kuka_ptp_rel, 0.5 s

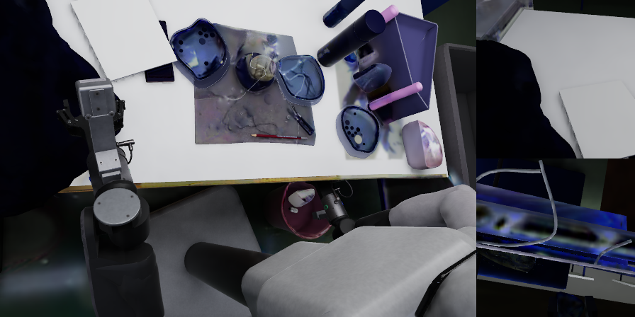R joints -6 47 -91 -65 -129 58 59, 176 -399 -146, 85 -26 -45, 20 96 -18, 23. L joints 8 17 2 -126 -24 59 8, 467 215 185, 82 -12 -56, -14 -99 0, 70. Camera 261 277 849, 2 -40 -92, -38 -85 36

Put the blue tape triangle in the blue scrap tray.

R: PTP_REL {A1 -1.65, A2 -3.59, A3 6.68, A4 6.41, A5 -0.33, A6 -0.18, A7 -1.08}
R: GRIP(19.8)
